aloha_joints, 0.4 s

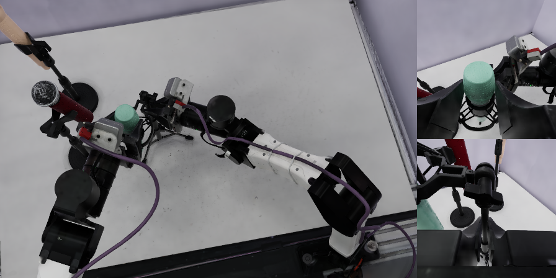R joints 38 108 69 38 -23 0, 399 90 235, 49 87 0, 87 -49 0, 10. L joints -29 60 60 -3 0 1, 327 126 367, 88 -48 -5, -48 -88 -3, 46. Camera 13 27 1137, 30 -6 -95, -20 -98 0
[-0.500, 1.041, 1.045, -0.052, 0.008, 0.015, 0.50, 0.661, 1.880, 1.204, 0.663, -0.400, -0.009, 0.11]

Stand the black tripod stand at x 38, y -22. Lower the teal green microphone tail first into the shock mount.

[-0.497, 1.012, 0.986, -0.002, 0.011, 0.012, 0.00, 0.661, 1.880, 1.204, 0.663, -0.400, -0.009, 0.00]
